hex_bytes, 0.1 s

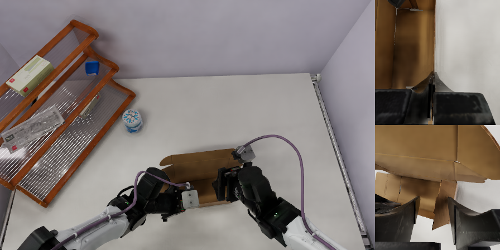R 117 823 238, -40 61 68, 92 26 31, 55. L 5 878 173, 81 57 10, 14 -2 -99, 2. Camera 918, 1 89 46, 100 -1 0

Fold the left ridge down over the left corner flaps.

7F97F58197EA8017F65B8800800800800800800FFF
